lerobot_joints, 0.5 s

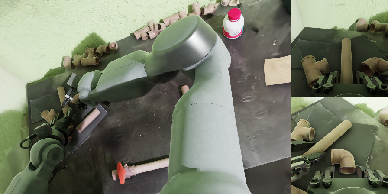R joints 6 73 -81 73 89 -18 12, 543 135 19, 36 51 -79, 78 -62 -4, 49. L joints 59 -60 4 -94 -50 19 -42, 523 216 17, 78 11 -61, 14 -99 2, 41. Camera 76 -244 847, 42 14 -90, -24 -94 -26
{"right_j1.pos": 6.1, "right_j2.pos": 73.3, "right_j3.pos": -81.4, "right_j4.pos": 72.9, "right_j5.pos": 89.3, "right_j6.pos": -18.2, "right_j7.pos": 12.0, "right_grip.pos": 54, "left_j1.pos": 58.6, "left_j2.pos": -59.8, "left_j3.pos": 4.3, "left_j4.pos": -93.6, "left_j5.pos": -49.6, "left_j6.pos": 19.0, "left_j7.pos": -42.2, "left_grip.pos": 45}

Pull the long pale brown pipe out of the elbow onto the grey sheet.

{"right_j1.pos": 12.9, "right_j2.pos": 65.7, "right_j3.pos": -79.1, "right_j4.pos": 86.8, "right_j5.pos": 93.5, "right_j6.pos": -23.3, "right_j7.pos": 17.1, "right_grip.pos": 55, "left_j1.pos": 63.0, "left_j2.pos": -56.7, "left_j3.pos": 3.1, "left_j4.pos": -104.3, "left_j5.pos": -47.6, "left_j6.pos": 17.9, "left_j7.pos": -46.7, "left_grip.pos": 46}
